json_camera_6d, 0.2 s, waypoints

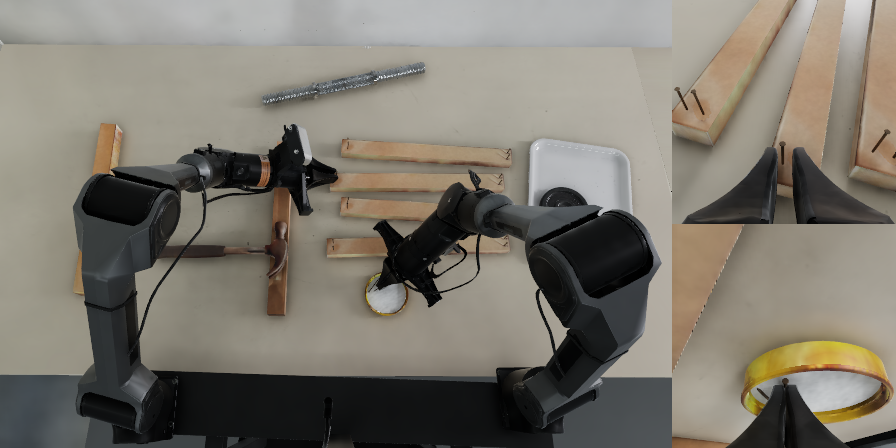R 88 105 842, -46 58 67, 54 78 -30, 0. L -13 -94 900, 83 1 55, 23 91 -35, 9. Camera 851, 0 -34 -94
{"right": {"position": [0.088, 0.105, 0.842], "rotation": [0.703, -0.226, 0.674, 0.541, 0.785, -0.301], "gripper": 0.000}, "left": {"position": [-0.013, -0.094, 0.900], "rotation": [0.506, -0.420, -0.754, 0.227, 0.908, -0.353], "gripper": 0.009}}

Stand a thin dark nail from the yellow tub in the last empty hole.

{"right": {"position": [0.088, 0.099, 0.825], "rotation": [0.704, -0.222, 0.674, 0.540, 0.785, -0.305], "gripper": 0.000}, "left": {"position": [-0.021, -0.099, 0.881], "rotation": [0.503, -0.418, -0.756, 0.228, 0.909, -0.350], "gripper": 0.008}}
